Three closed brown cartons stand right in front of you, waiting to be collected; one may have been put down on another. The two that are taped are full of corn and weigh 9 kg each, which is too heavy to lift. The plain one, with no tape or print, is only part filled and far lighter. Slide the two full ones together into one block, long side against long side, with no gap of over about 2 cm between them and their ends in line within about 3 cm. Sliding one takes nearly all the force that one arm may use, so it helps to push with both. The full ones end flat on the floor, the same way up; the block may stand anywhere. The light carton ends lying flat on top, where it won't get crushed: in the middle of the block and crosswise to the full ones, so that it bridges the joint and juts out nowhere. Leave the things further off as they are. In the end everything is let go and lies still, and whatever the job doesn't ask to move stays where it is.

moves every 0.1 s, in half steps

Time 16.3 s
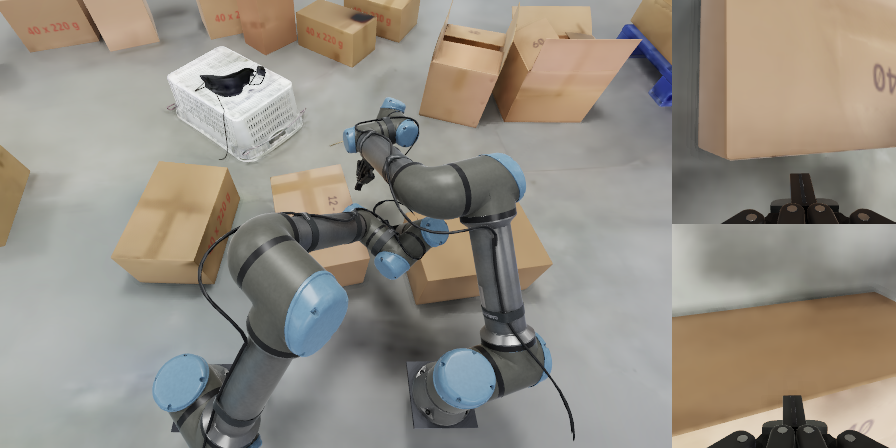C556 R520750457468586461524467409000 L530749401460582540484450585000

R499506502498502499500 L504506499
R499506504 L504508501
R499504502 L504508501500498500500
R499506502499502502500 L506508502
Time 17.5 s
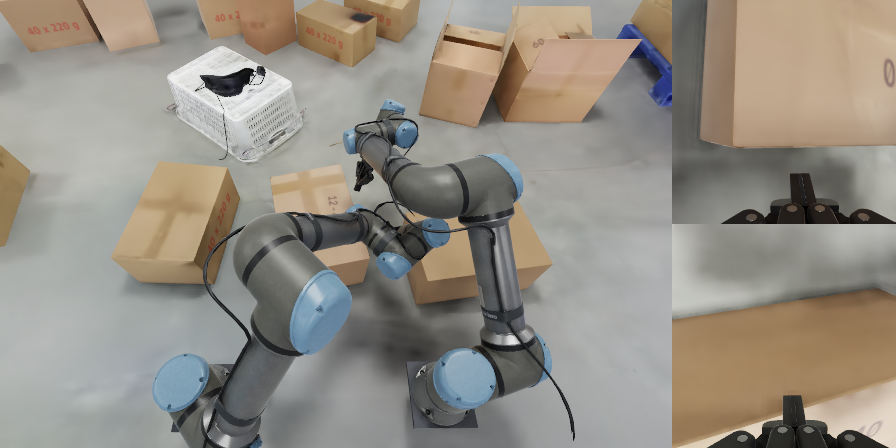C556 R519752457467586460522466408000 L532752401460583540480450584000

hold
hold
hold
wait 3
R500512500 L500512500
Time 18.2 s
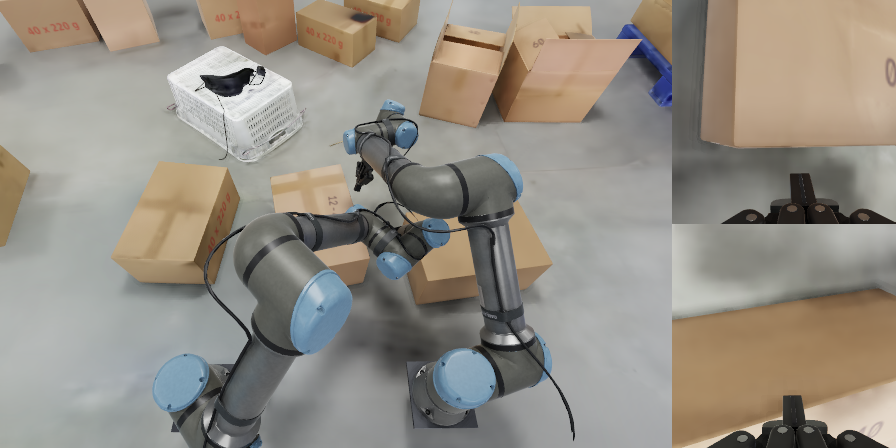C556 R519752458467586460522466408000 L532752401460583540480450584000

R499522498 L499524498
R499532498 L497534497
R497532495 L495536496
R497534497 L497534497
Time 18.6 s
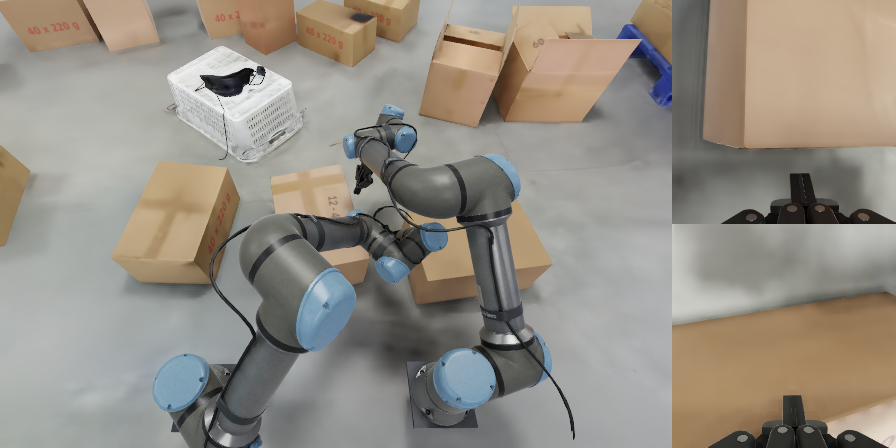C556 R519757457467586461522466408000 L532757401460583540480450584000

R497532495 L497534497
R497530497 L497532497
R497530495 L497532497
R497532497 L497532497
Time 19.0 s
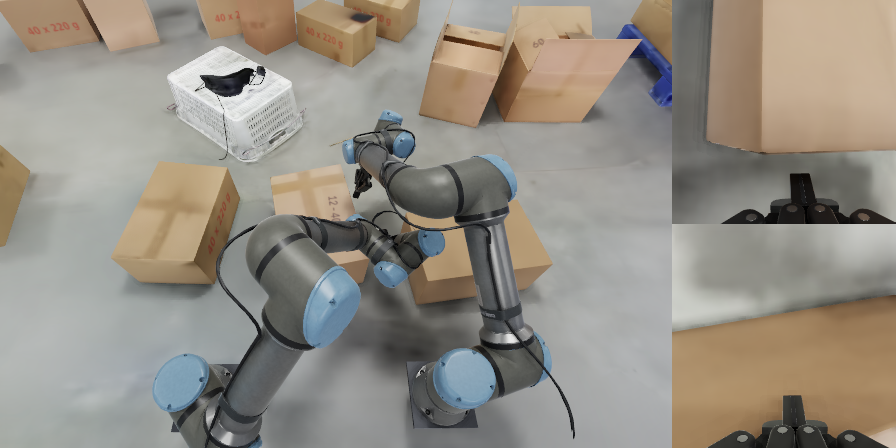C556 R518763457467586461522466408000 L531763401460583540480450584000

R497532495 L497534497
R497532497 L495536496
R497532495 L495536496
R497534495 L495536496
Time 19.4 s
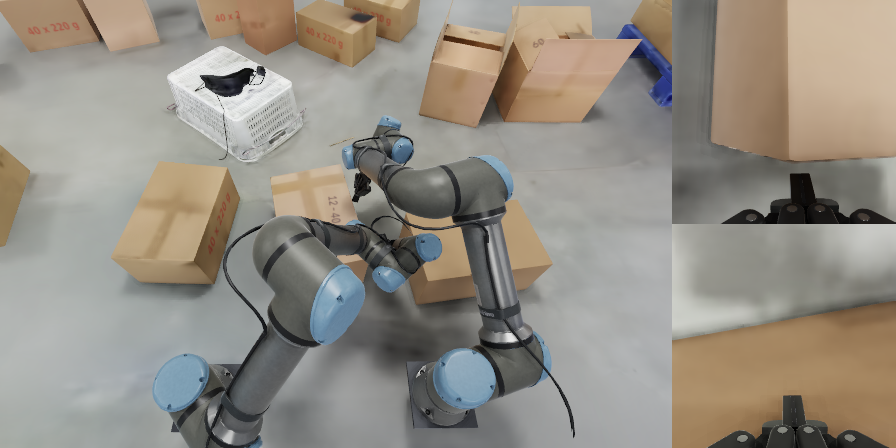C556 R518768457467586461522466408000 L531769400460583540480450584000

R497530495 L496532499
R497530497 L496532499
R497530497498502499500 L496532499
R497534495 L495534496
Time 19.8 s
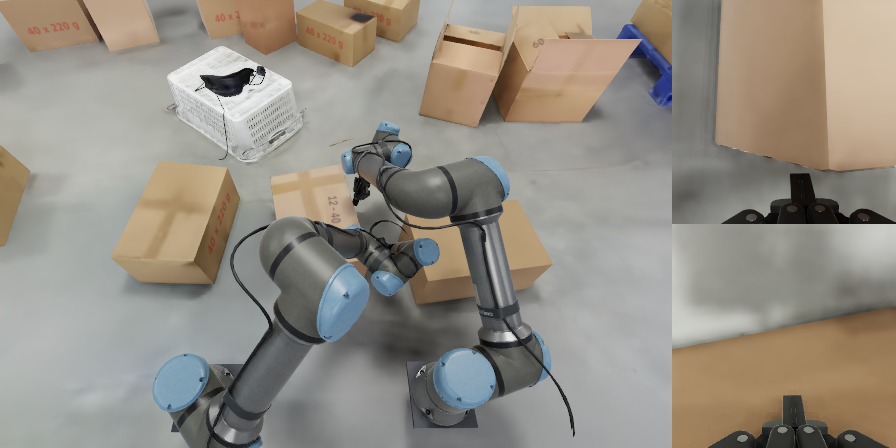C556 R518773457467586461522466408000 L531774400460583540480450584000

R497532495 L495534496
R497532495 L495534496
R497532497 L497534497
R497530497 L496532499
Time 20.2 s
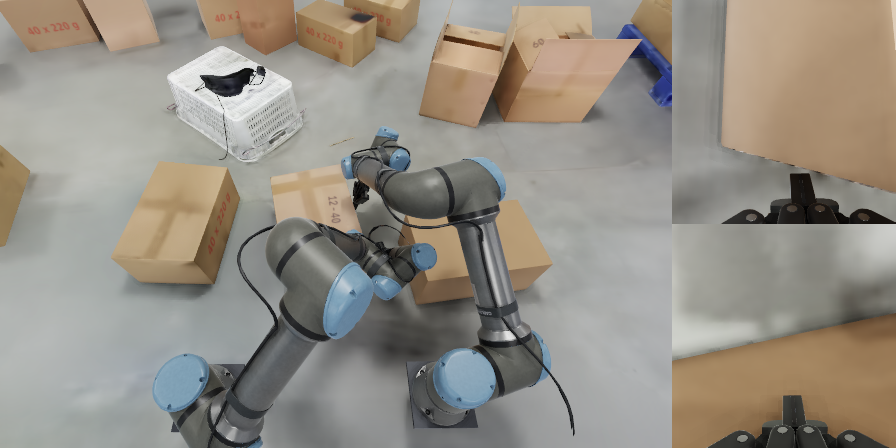C556 R517779456466585460521466408000 L530781399460583540480450584000

R497530497 L496532499
R497530497 L496532499
R497534495 L495534496
R497534495 L495534496
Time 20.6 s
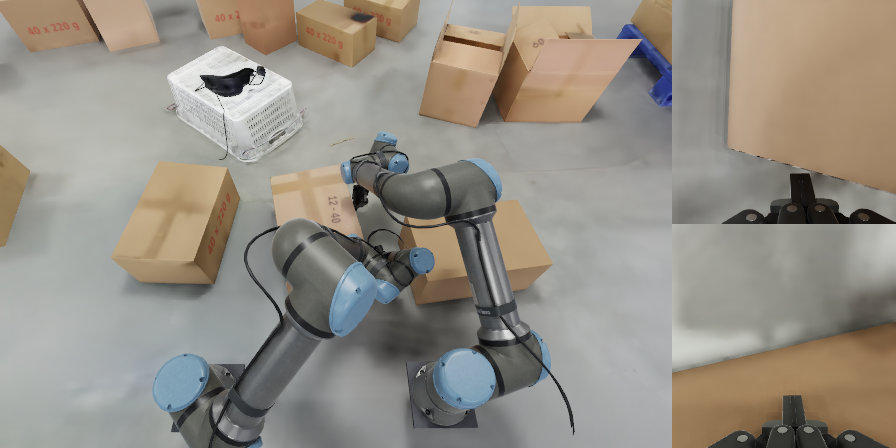C556 R517784456466585460521466408000 L530785399460583540480450584000

R497532495 L495534496
R497532495 L496534499
R497530495 L496532499
R495530496 L496530499
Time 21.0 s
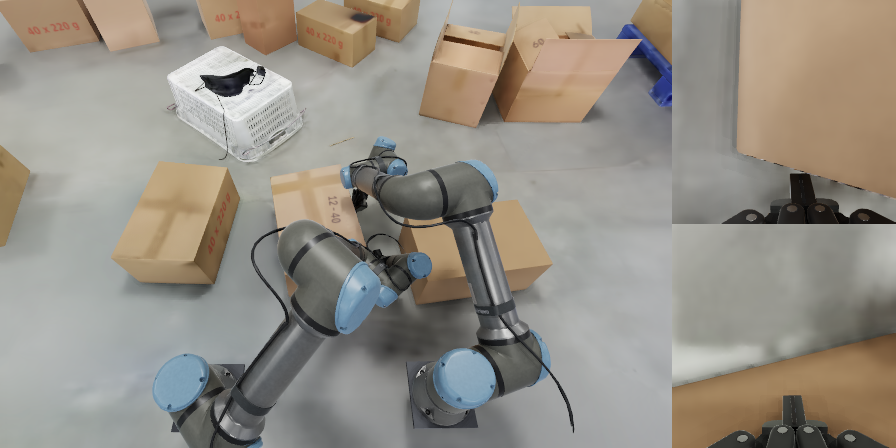C556 R516790455466585460521466408000 L529792399460583540480450584000

R495526496 L494526498
R494526498 L494526500
R494522498 L492522500
R494520498 L494522498
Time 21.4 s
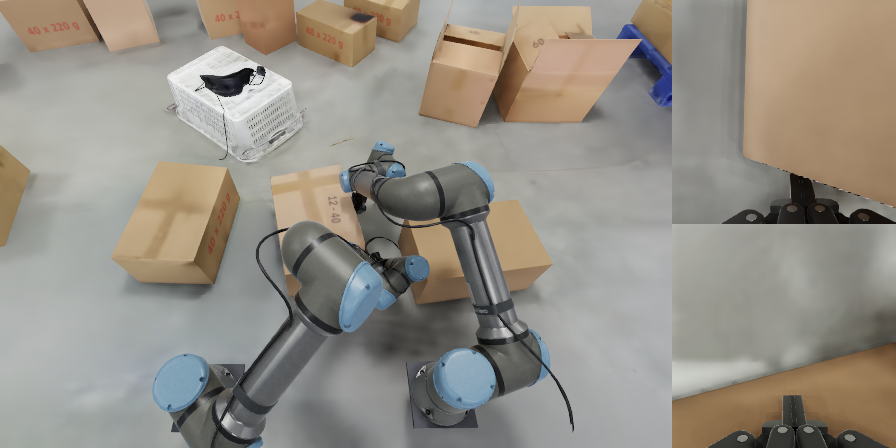C556 R516794455466585460521466408000 L529796399460583540480450584000

R494508498 L494510498
R496500499 L494502498
R496494499 L494492498
R496492499 L496488501
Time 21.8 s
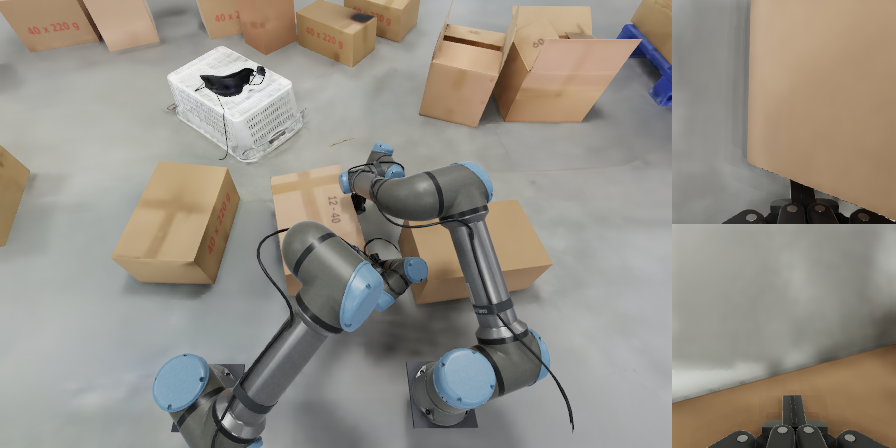C556 R515795455466585460521465408000 L528797398460583540481450584000

R494488498 L498488501
R494488498 L496488501
R492488498 L496488501
R490486497 L494488500
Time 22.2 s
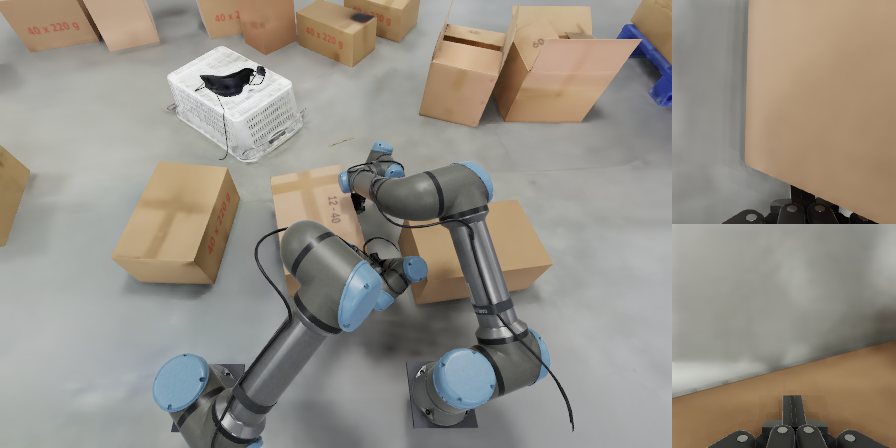C556 R515794455467585460521465408000 L527796398460583540481450585000

R486484498 L493488502
R482482497 L493488502
R480480498 L491486502
R477478500 L491486504
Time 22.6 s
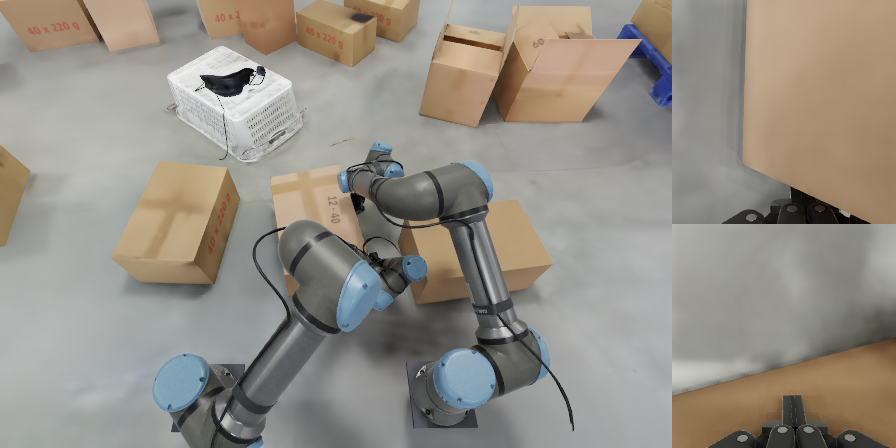C556 R514793454467586460520465409000 L527795398461583539480451585000

R477476502 L491486504
R477474502 L493486504
R477474502 L493486504
R477474502 L493486504
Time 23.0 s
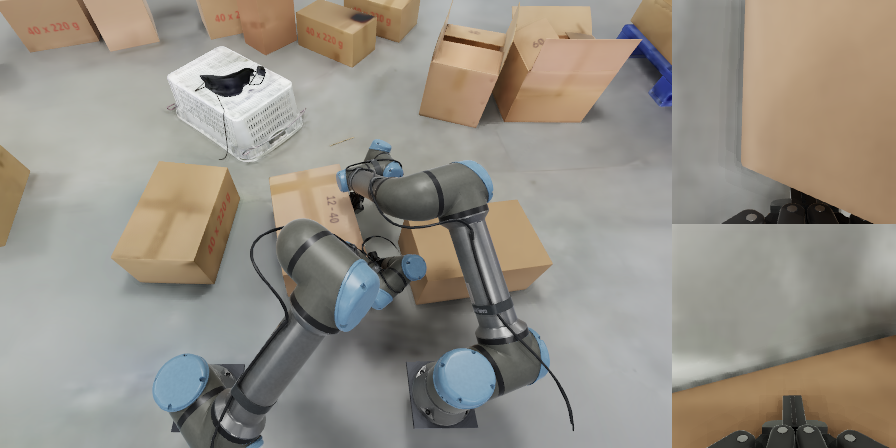C556 R513792454468586460520465409000 L526793398461583539480450585000

R479478502 L493490504
R479482502 L493492502
R481484501 L495494503
R481484501 L495494503
R480484503 L497494503
R480484503 L497494503
R480484503 L497494503
R480484503 L497494503
R482484503 L497494503
R482484503 L497494503
R482484503 L497494503
R483484501 L497494503
R482484503 L497494503
R481484501 L495492503
R479482500 L493490502502502501500
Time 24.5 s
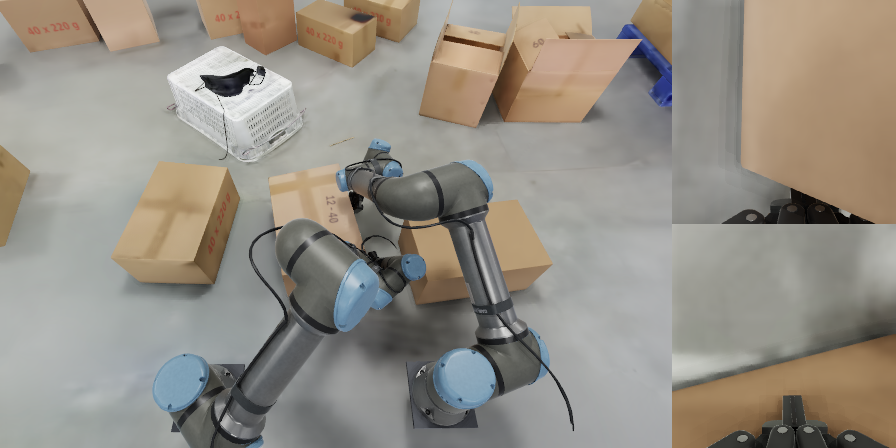C556 R513791454468586460520465409000 L525793398461583540481450585000

R479482500501502504500 L490488499
R478482498 L490488499
R478482498 L488488499
R477482500 L490490499499502502500
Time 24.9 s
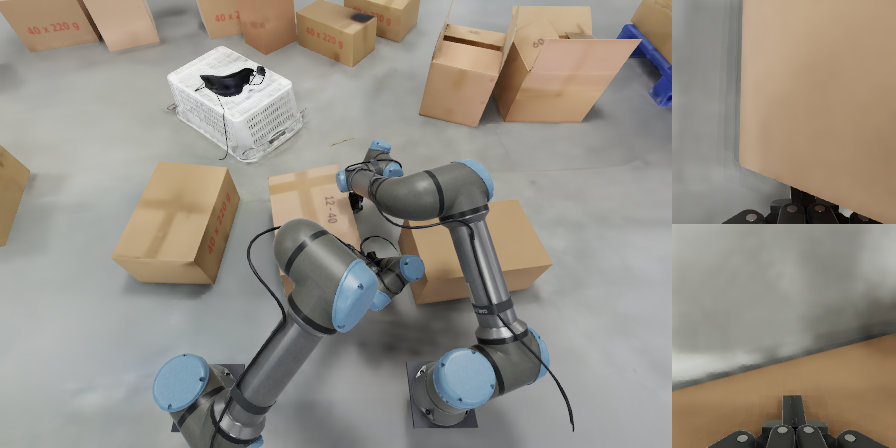C556 R512791453467585460519464409000 L524792397461583540482450585000

R477484500 L488490499
R477484500501502502500 L490492499
R477484500 L488490499
R477482500 L490490499
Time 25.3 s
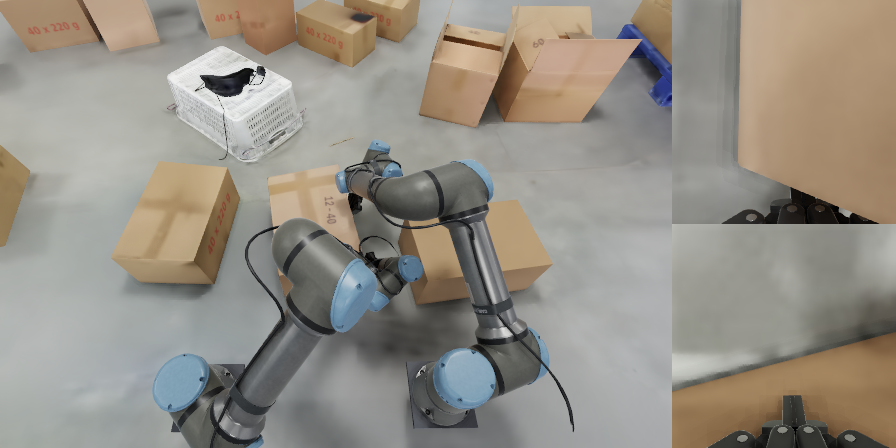C556 R512791453467585460518464408000 L523791396461583540483451585000

R478484498 L488490499502502501500
R479484500499500504500 L490490499
R478484498 L488492499
R477484500 L489490501
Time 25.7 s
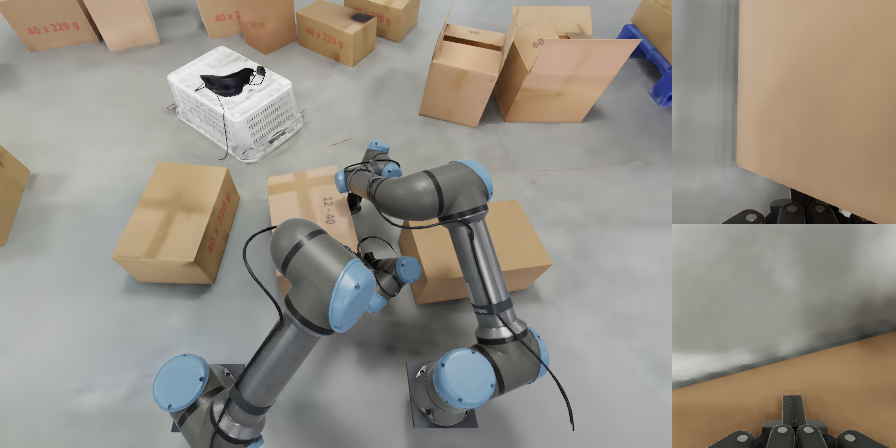C556 R511790452467585459518463409000 L522791395462583541483450585000

R478486498501502502500 L488492499
R477484500 L488490499500502500500
R478484498 L488490499
R479484500 L490490499
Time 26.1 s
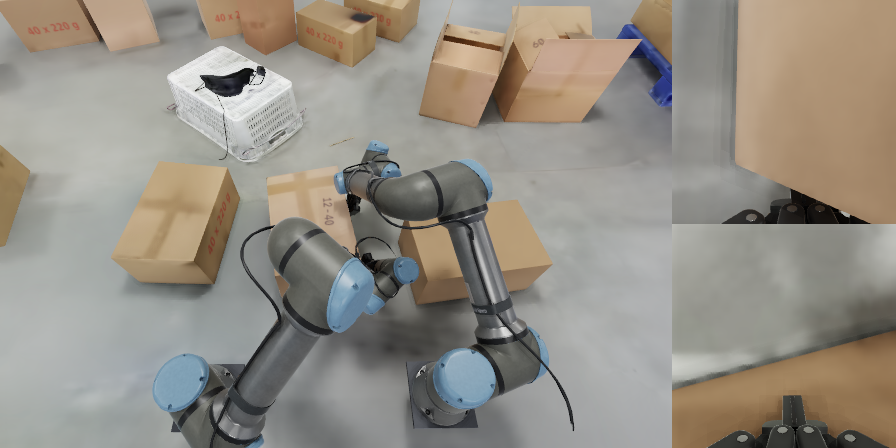C556 R510791451467585459516463409000 L521790395462583541484451586000

R479484500501502504500 L490490499
R479484500 L490490499502502501500
R477484500 L488490499
R479484500 L489490501
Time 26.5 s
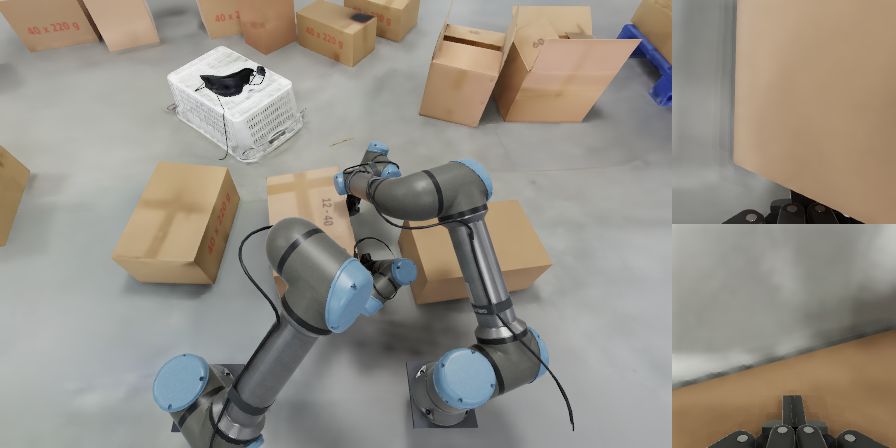C556 R510791451466585459515462409000 L519790394463583542485450586000

R477484500501500502500 L487490500
R479484500 L487492500
R477484500499502502500 L488490499501502502500
R479484500 L488490499
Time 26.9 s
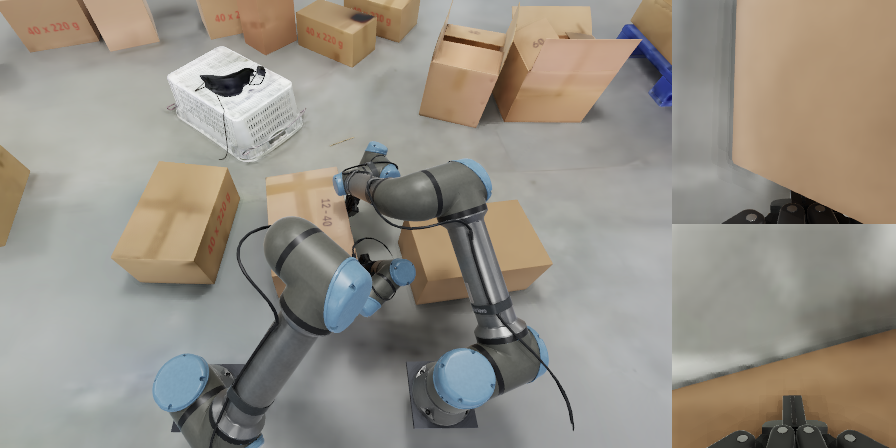C556 R509791450466585459514461409000 L518789393463583542486450586000

R479484500 L488490499
R479484500 L490490499
R479484500 L490490499
R479484500501502504500 L487490500500502500500
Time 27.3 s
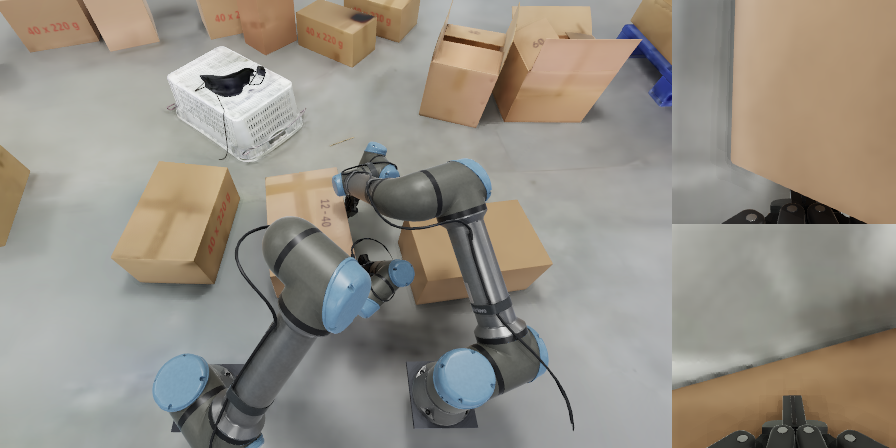C556 R508791449466585459514461409000 L517788393463583542487450586000

R477484500 L487490500
R477484500 L487492500
R479484500 L488492499
R479484500501500502500 L488490499
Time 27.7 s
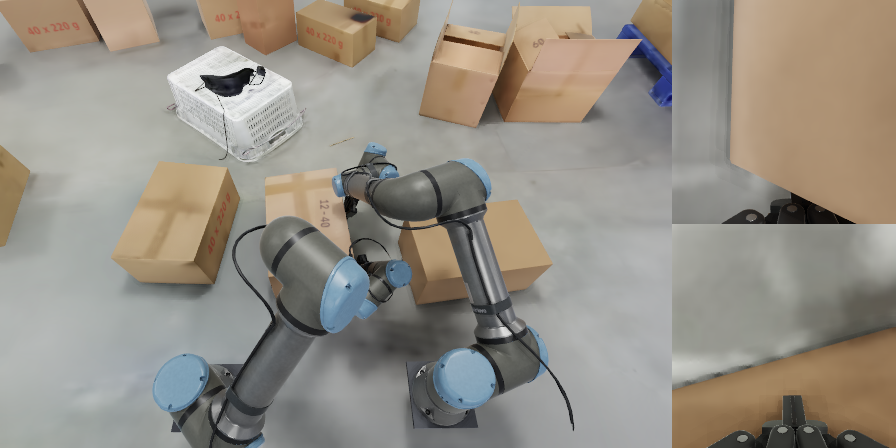C556 R507790449466584459513461409000 L516788392464583542487451586000

R479484500 L488490499502502501500
R479484500501502502500 L487490500
R479484500 L487492500
R479484500 L487490500
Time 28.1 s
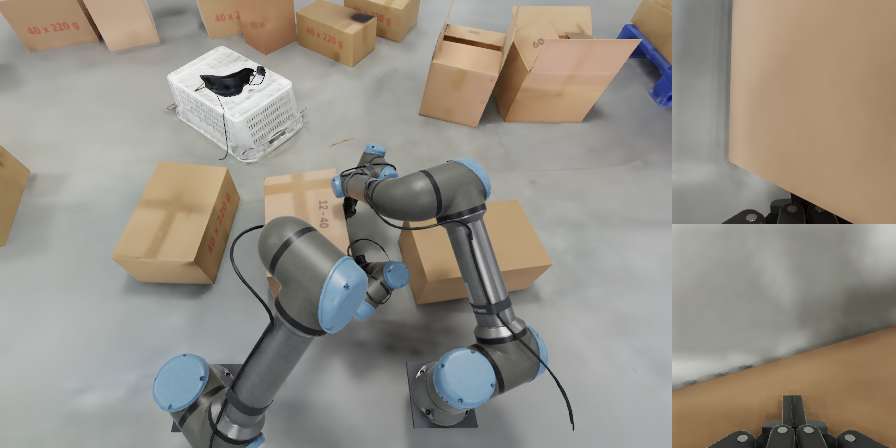C556 R506790448466584459512460409000 L514787391464583543488450586000

R479484500501500504500 L487490500
R479484500 L487490500
R480484503 L489492501
R480484503501500502500 L491492502499502502500
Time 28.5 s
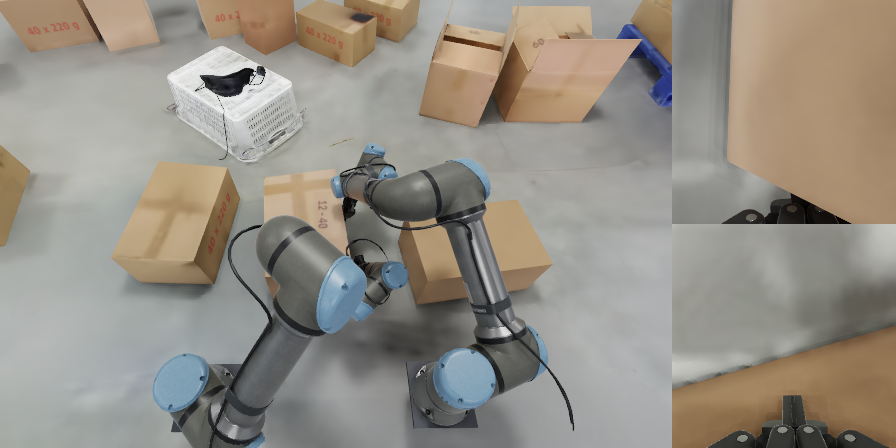C556 R506790448465584458512460409000 L513787391464583543488450586000

R480484503 L491492502
R480484503501502502500 L491492502
R480484503 L489492501
R480484503 L489492501
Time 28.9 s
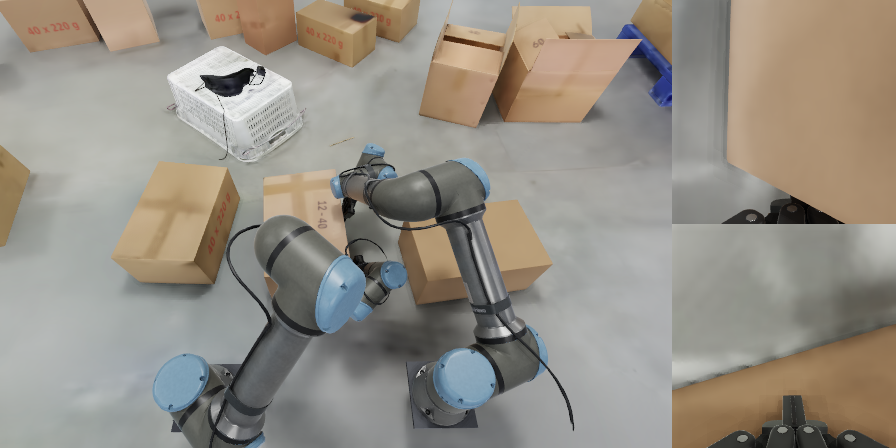C556 R505790447465584458510459409000 L513786391464583543489451586000

R480484503 L489492501
R480484503 L491494502
R483484501501500504500 L492494500
R481484501 L492494500502502501500
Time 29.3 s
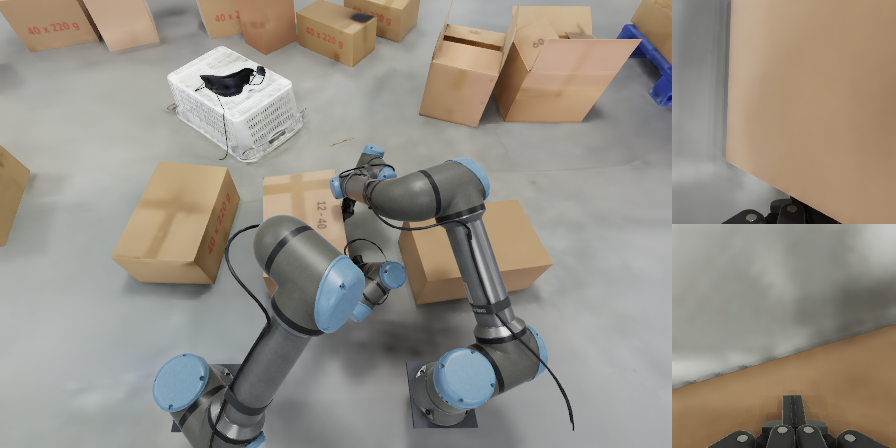C556 R505790447465584458510459409000 L512786390465583543489451586000

R481484501 L490492499
R482484503 L491494502
R480484503 L491494502
R480484503501500502500 L491494502
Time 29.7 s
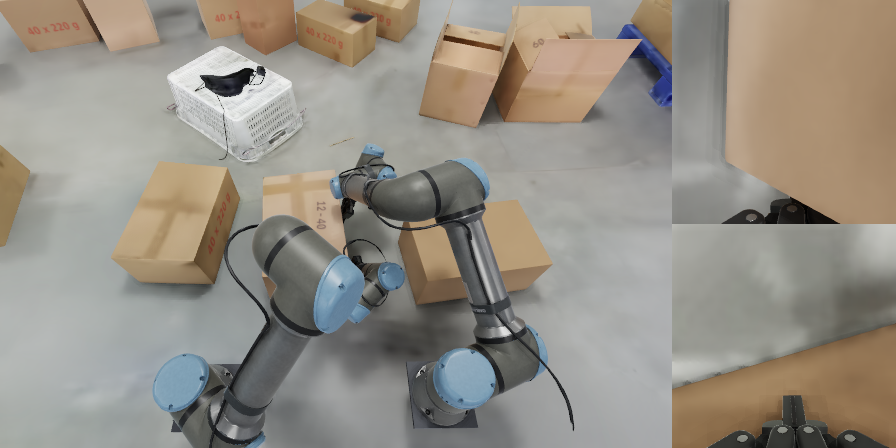C556 R504790447465584458510459409000 L511786390465583544490451586000

R481484501 L491492502
R481484501 L491492502
R482484503 L493494502
R484486504 L495494503
R484486504 L495496503
R484486504 L495496503
R484486504 L495496503
R484486504 L495496503
R484486504 L495496503
R484486504 L495496503
R484486504 L495496503
R484486504 L495496503
R484486504 L495496503
R484486504 L495496503
R484486504 L495496503
R482484503501500502500 L493494502
R482484503 L492492500
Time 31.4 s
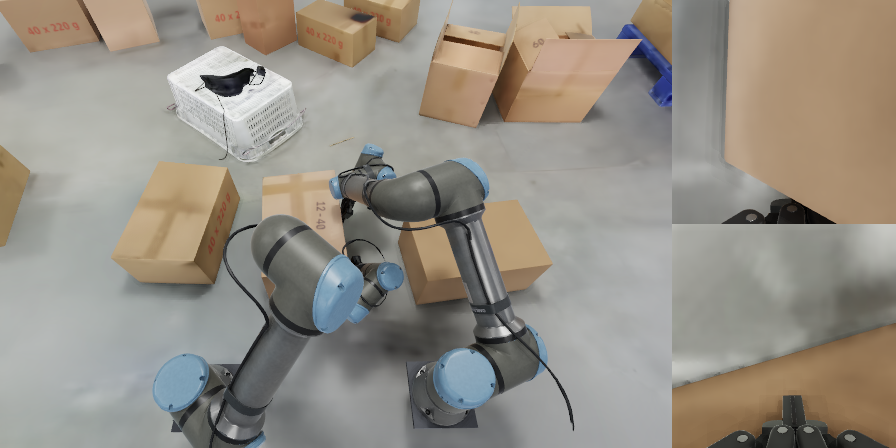C556 R504790447465584458510458410000 L510785390465583544490451586000

R481482501499502502500 L490488499502502501500
R479480502 L487486500
R479478502 L487486500
R479478502 L485486500
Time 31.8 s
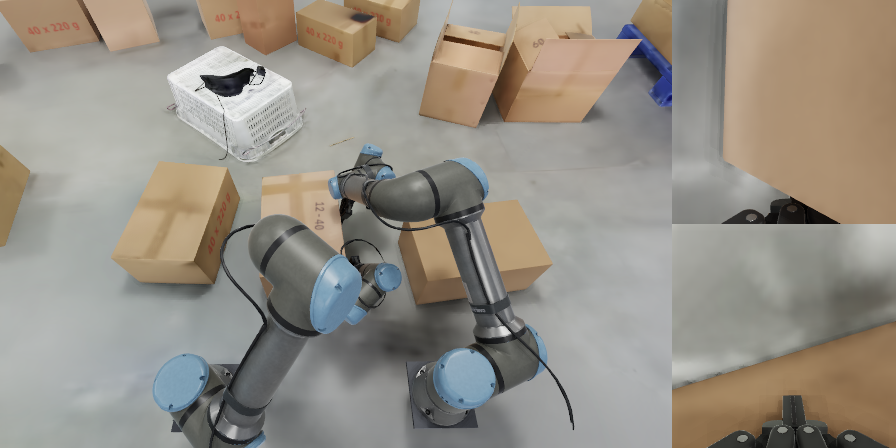C556 R503789446465584457508457410000 L509784389466583544491450586000

R479478502501502504500 L485488500
R477480502 L485488500499502502500
R479480502 L485488500
R479480502 L485488500
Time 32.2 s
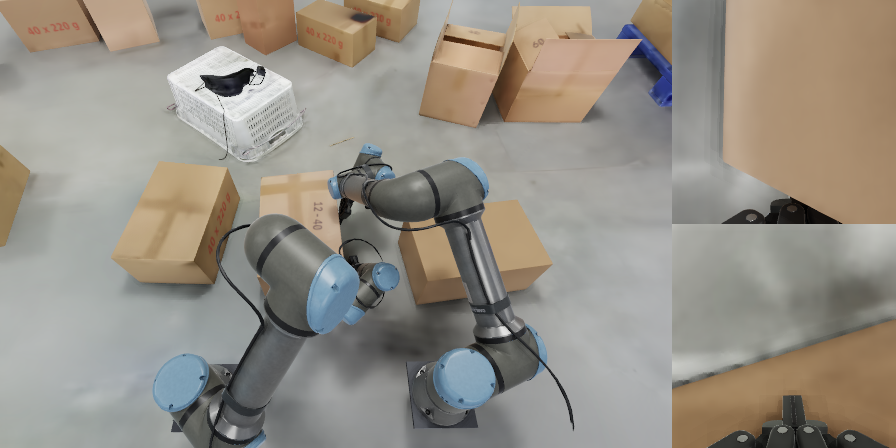C556 R502789445465583457508457410000 L508783388466583544492451587000

R479482502 L485490500
R479484502 L487490500
R479484502501502502500 L485490500
R479484502 L485490500502502501500
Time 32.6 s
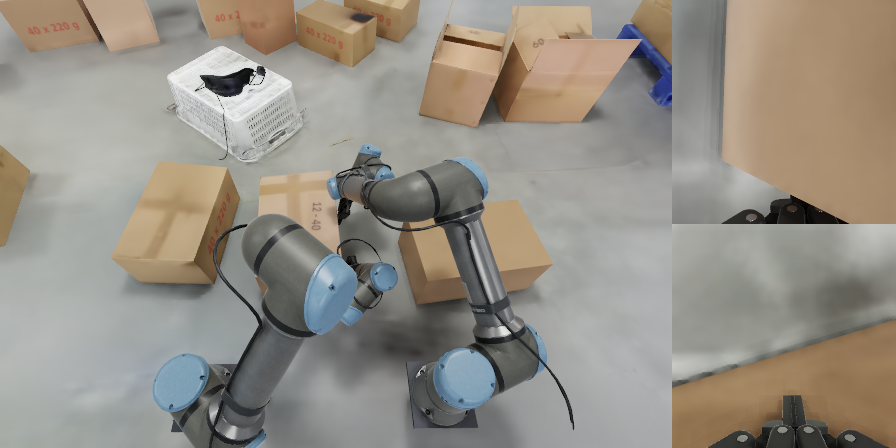C556 R501788445465583457507457410000 L507782388466583544492451587000

R479484502 L485492502
R479484502 L487492500
R479484502501500504500 L487492502
R479482502 L485490500
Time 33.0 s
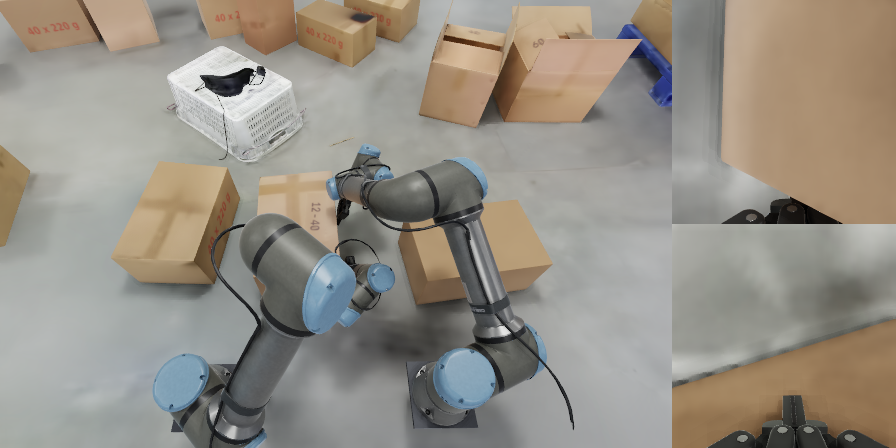C556 R500788445464583457506456410000 L505782387467583545493451587000

R479484502 L485490500
R479484502501502504500 L485490500501502502500
R479486502 L487492500
R479486502 L487492500
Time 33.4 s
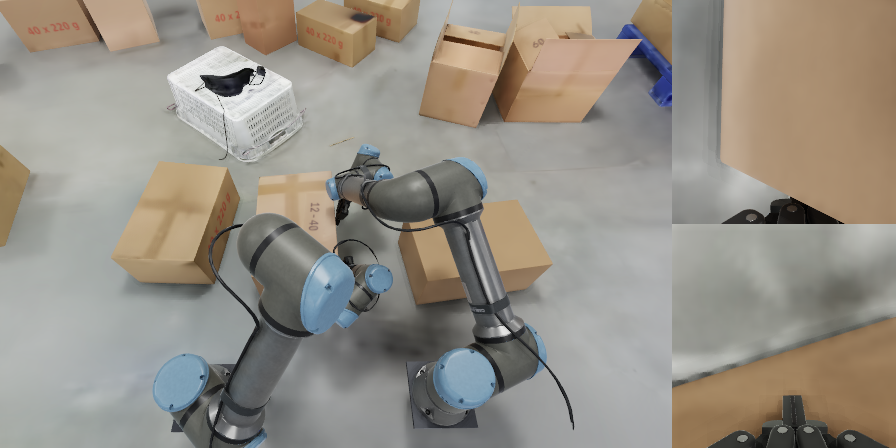C556 R500788444464582457505455411000 L504781387467583545495451587000

R479484502501500502500 L485490502
R477484502 L485490502
R479484502 L485490502
R479484502501500502500 L487490502502500501500
